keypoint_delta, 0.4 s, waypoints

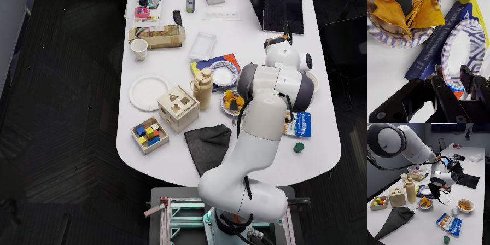R 304 1255 901, -60 75 29, -66 -67 35, 30. Camera 1378, 1 89 46, 100 -1 0

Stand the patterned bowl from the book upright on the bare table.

R499503508496495509503500504
